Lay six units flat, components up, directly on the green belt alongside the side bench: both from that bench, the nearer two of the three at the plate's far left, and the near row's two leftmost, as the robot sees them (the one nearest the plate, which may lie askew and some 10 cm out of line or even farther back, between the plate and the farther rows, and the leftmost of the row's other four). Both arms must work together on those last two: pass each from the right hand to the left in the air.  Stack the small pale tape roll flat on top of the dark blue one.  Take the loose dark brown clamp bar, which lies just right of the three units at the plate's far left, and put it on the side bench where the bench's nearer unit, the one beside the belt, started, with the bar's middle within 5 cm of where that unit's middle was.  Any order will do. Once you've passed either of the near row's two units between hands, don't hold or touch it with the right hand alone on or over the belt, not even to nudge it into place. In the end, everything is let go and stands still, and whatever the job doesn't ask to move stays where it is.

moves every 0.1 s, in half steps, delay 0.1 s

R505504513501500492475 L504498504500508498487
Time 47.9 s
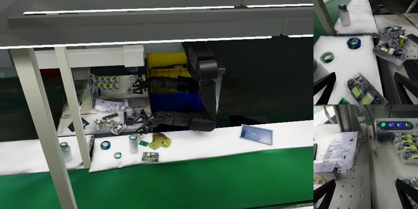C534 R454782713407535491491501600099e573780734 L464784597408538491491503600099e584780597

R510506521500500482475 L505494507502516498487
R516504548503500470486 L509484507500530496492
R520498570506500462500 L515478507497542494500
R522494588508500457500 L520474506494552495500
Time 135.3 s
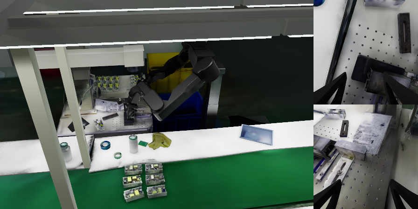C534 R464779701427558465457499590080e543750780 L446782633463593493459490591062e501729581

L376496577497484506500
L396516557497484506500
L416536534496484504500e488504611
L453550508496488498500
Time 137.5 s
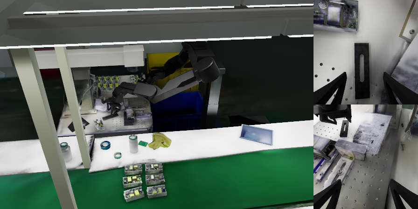C534 R464779701427558465457499590080e543750780 L416796651458590489453488587062e493729618

L499540490
L503528490
L503514492
L502506496
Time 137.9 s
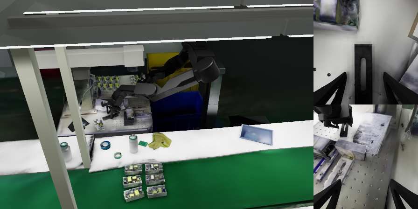C534 R464779701427558465457499590080e543750780 L415801650459591489452489587062e493729622

L502504498
hold
hold
L502502500500498500460
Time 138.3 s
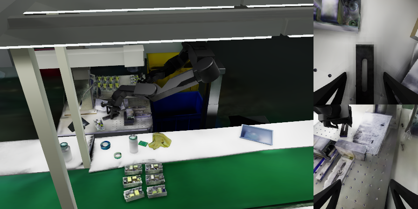C534 R464779701427558465457499590080e543750780 L415801649460591488451490587062e493729622

L500502500500498500460
L502502500500500500460
L500502500500500500471
L500500500500500500471
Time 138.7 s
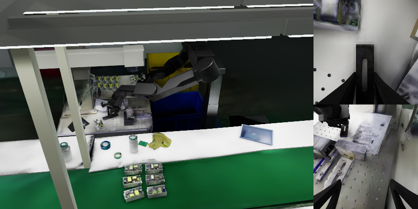C534 R464779701427558465457499590080e543750780 L415801650460591488451489587030e493729622

L502502498500500500471
L500490498
L500478500
L497466508
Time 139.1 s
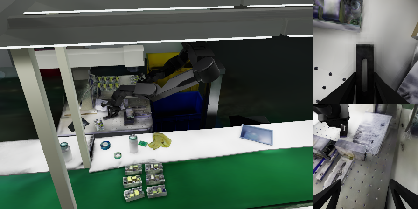C534 R464779701427558465457499590080e543750780 L416801650461591488450490586030e493729622

L494460501
L492450499
L490434499
L497412492499506508490
